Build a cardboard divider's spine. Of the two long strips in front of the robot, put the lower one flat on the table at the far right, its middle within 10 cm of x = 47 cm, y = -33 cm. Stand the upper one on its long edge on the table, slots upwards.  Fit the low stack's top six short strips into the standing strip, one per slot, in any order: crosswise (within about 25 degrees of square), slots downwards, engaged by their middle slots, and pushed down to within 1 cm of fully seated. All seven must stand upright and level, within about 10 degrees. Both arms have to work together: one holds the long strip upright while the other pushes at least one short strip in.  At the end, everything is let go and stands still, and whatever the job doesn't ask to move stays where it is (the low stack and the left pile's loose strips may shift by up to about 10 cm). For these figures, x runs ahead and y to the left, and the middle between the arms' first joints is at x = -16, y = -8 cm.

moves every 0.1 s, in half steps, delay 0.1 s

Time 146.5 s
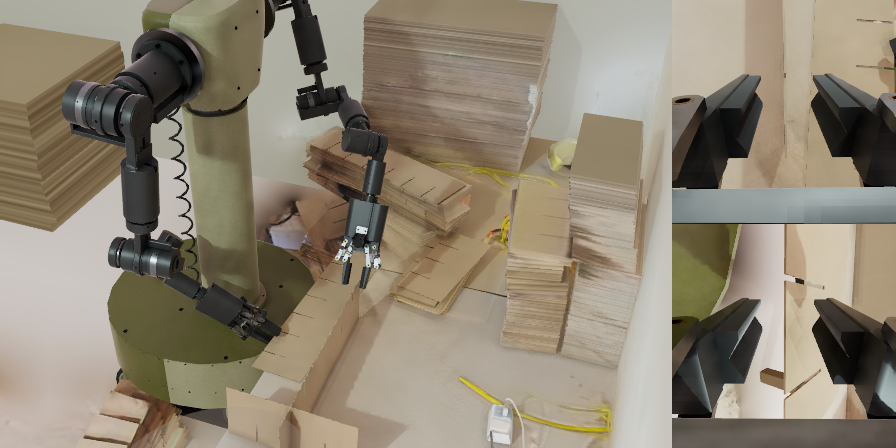C534 R460848631583555489552418477034e388751589 L510811639483585451406500533033e498737748

R532500499 L538476582506500470500
R520498502 L550504605509500452500
R509500501 L556524622510500444500
L561528625510498437500e415554600
L562530627511498437500e393550600
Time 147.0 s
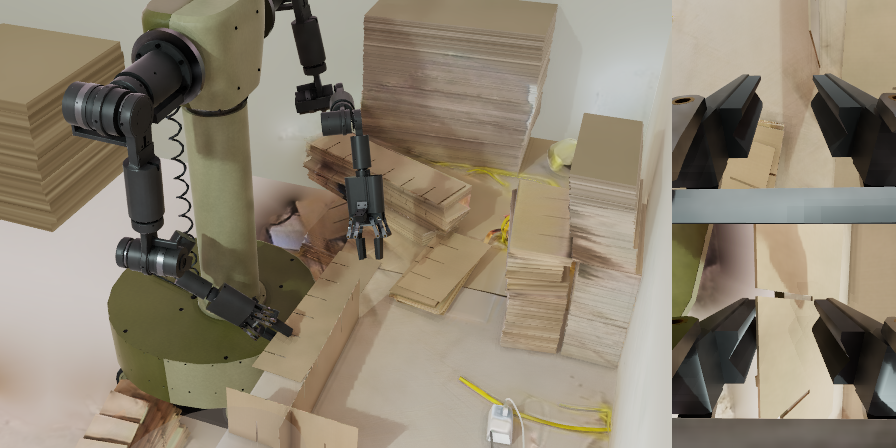C534 R466848631583555489552418477034e392751589 L523808663516588456412533533033e494745769

L558532626512496438500
L553538613510498444500
L546540598508500451500e418508580
L523544558507500472500e426508537
L505542520503500490500
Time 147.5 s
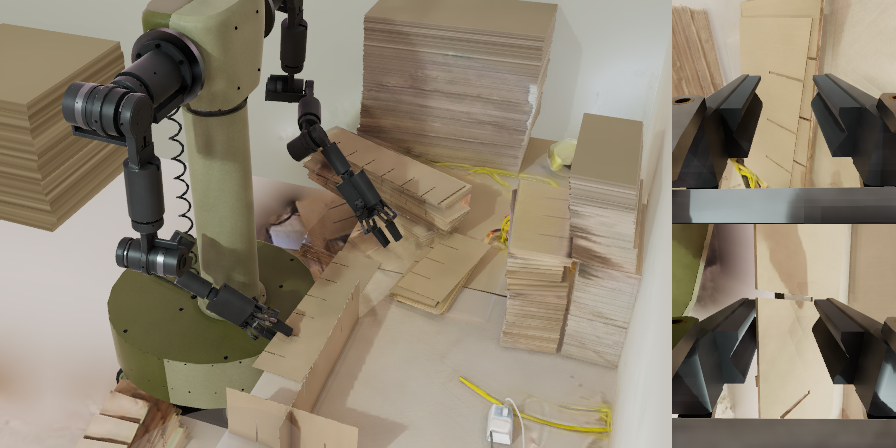C534 R466848631583555489552418477034e392751589 L537818692558573464436568536033e473752791

L500524500
L501512502e461506491
L500504500e462506490
L496504499
hold
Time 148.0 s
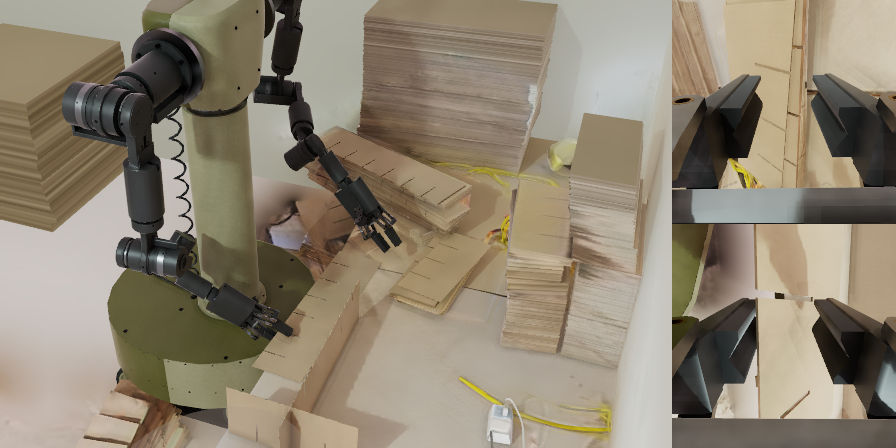C534 R466848631583555489552418477034e392751589 L537822693560572465438570536033e464753791

hold
hold
R501478497500500500466 L524500489
R502458493500500500466 L548502481500502500500
R505452490500502500478 L586504467500506500500
